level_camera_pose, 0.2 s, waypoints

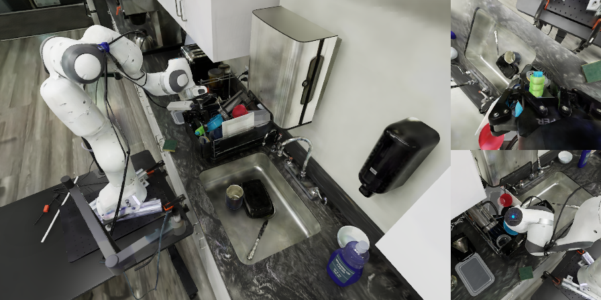R -123 829 955, 26 93 -28, -82 36 45, 71. Camera 1172, 0 71 70, 100 0 0
R469707489526593472418536545071

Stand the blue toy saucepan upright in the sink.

R470709488526593473420536547030
